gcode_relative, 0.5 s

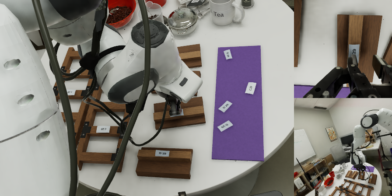R 484 -155 58, 18 -2 -98, 98 -12 18, 33. Camera -84 -175 853, 61 10 -79, -15 -96 -23

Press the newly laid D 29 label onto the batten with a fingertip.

G91 G1 X-0.6 Y0.0 Z-7.8 A0.0 B0.0 C0.0 S32.6
